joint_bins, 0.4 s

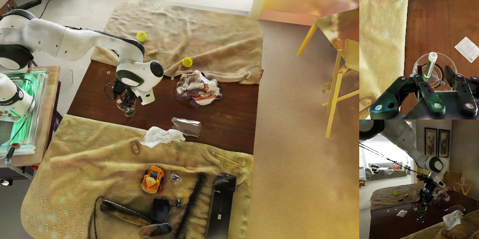R joints -11 43 5 -83 0 93 9, 562 -49 143, -52 13 -84, 24 97 1, 46. Camera 785 -743 1252, 3 46 -89, 100 -7 0

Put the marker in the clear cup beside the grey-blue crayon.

129 54 130 35 121 226 134 255
